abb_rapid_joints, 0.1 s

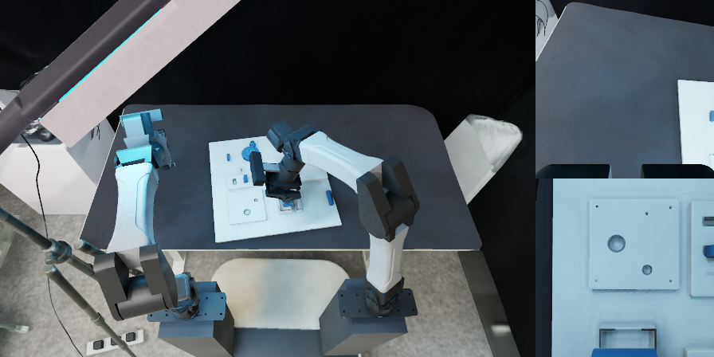R joints 35 109 85 -57 -18 -61, 299 -22 86, -4 35 -94, 99 13 1, 55. L joints 12 73 65 -36 0 0, 329 317 197, 70 15 -70, 21 -98 0, 0. Camera -194 41 917, 55 -1 -84, -2 -100 0
T_ROB_R: MoveAbsJ [34.7,108.5,85.5,-56.8,-18.0,-61.4], vmax, fine, tool0;
T_ROB_R: g_MoveTo 54.7;
T_ROB_L: MoveAbsJ [11.9,73.0,64.6,-36.3,0.1,-0.4], vmax, fine, tool0;
T_ROB_L: g_MoveTo 0.0;

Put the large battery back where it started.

T_ROB_R: MoveAbsJ [31.0,104.9,87.2,-59.8,-18.5,-65.7], vmax, fine, tool0;
T_ROB_R: g_MoveTo 14.0;
